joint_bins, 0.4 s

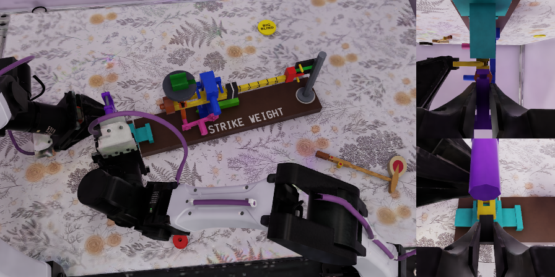R joints 74 125 85 13 59 24, 283 175 111, 95 20 -23, 21 -98 0, 16. L joints 5 97 65 -53 45 -98, 327 194 131, 14 -70 -70, 98 20 0, 14. Camera -47 19 813, 42 -2 -91, -7 -100 -1

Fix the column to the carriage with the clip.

124 131 132 129 125 125 0 128 128 128 128 128 128 0
